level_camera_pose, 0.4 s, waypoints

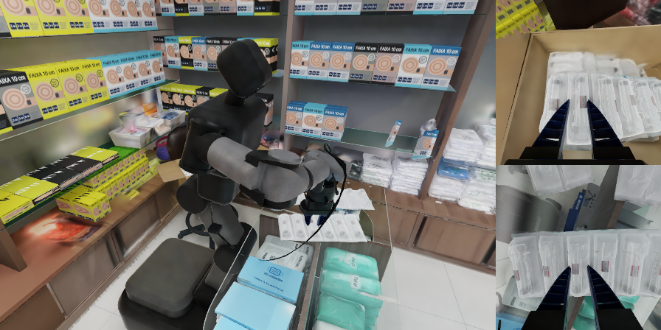R 246 675 765, 0 98 21, 100 0 -2, 29. L -341 890 1571, -28 76 58, 90 0 44, 31. Camera 693, 0 48 88, 100 0 0
R562669441500598521600500498029 L415723643472576558590500544031

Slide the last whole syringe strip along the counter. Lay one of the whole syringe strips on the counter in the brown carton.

R562669441500598521600500498043 L415723643471576558590500544043
